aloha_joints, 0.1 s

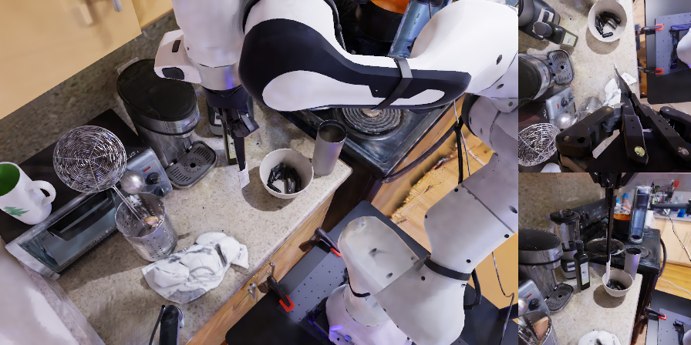R joints 77 -50 -39 -117 -35 74 -40, 372 33 469, 4 -10 -99, -98 17 -5, 6. Camera 65 303 1013, 34 -37 -86, -73 -68 1
[1.348, -0.866, -0.681, -2.050, -0.610, 1.291, -0.695, 0.07]

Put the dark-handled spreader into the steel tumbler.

[1.320, -0.880, -0.694, -1.995, -0.610, 1.219, -0.739, 0.00]
